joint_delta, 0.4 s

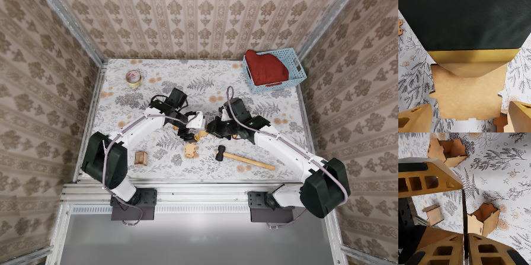R joints 34 91 62 -28 -30 54, 276 -19 145, 12 68 -73, -15 -71 -69, 2. L joints -30 104 73 -42 42 64, 284 21 122, -13 -70 -70, -98 17 2, 66. Camera 23 21 850, 33 0 -94, 2 -100 1

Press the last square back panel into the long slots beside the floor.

R500499505494500500498 L500499500501500500501
